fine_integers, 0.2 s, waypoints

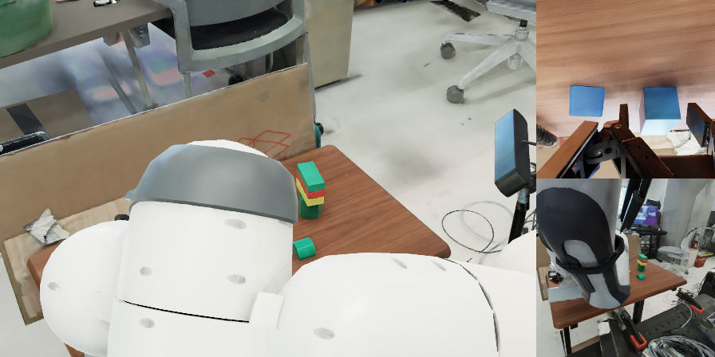R 593 243 24, 70 -10 -71, 14 99 0, 52. Camera -187 406 839, 69 -38 -62, -48 -88 0
59288,24298,2395,1691,23539,-664,5246

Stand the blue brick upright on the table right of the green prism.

59575,24349,2026,1760,23564,-713,232
